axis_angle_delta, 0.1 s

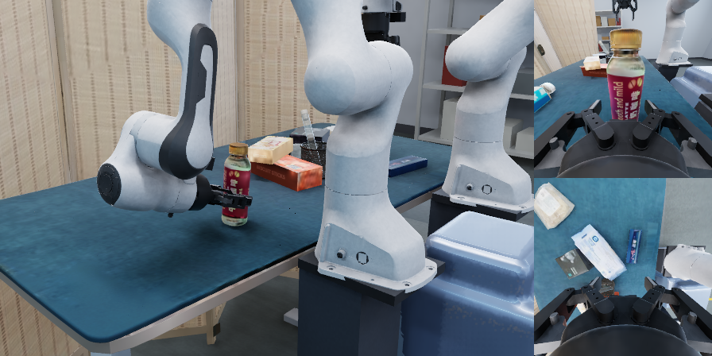R 310 -265 272, -5 2 -100, -100 1 5, 85. L 302 268 62, 6 -94 -32, -100 -6 -3, 85. Camera -563 1081 481, 65 -69 -30, -73 -69 0

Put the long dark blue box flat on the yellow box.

right position: -1.4 -2.3 -4.2; rotation: 0.92 -0.33 -0.19 5.8; gripper: 8.5
left position: -0.2 0.9 0.5; rotation: -0.45 -0.01 0.89 0.1; gripper: 8.5
